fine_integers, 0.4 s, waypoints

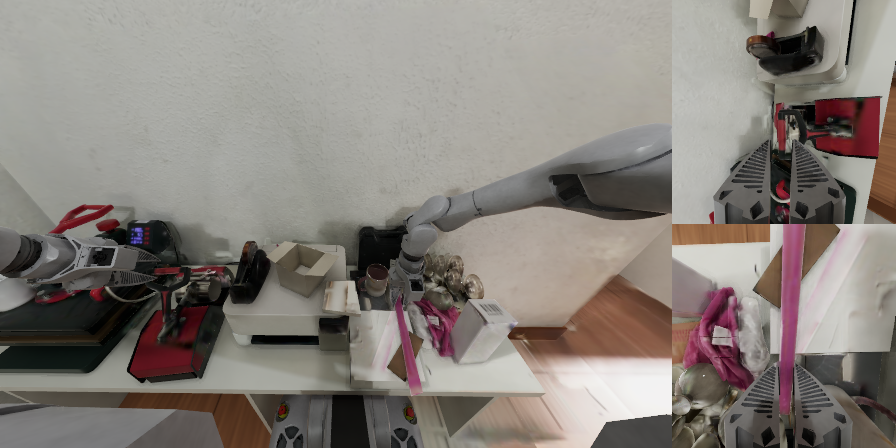R 352 -189 62, 6 0 -100, 2 100 0, 24. L 267 527 313, 64 5 -77, -77 -5 -64, 36. Base. Camera -116 25 703, 84 2 -54, 1 -100 -1
35245,-18892,6156,323,30836,27,2428,26731,52710,31313,-18746,17406,-6230,3603,0,0,0

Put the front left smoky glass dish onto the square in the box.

34978,-18811,6196,459,30850,2,2129,26741,52709,31306,-18739,17417,-6222,3726,0,0,5
